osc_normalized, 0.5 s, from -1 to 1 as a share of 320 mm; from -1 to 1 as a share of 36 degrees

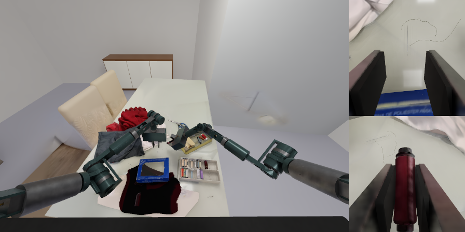R 620 20 72, 18 61 -77, 95 -32 -3, 14. L 601 122 75, -1 0 -100, -4 -100 0, 30. Base. Camera 104 0 780, 76 -1 -66, 0 -100 0

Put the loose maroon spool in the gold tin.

[0.147, -0.380, 0.034, -0.007, -0.006, -0.587, 0.79, 0.000, 0.000, 0.000, 0.000, 0.000, 0.000, 0.25, 0.000, 0.000, 0.000]
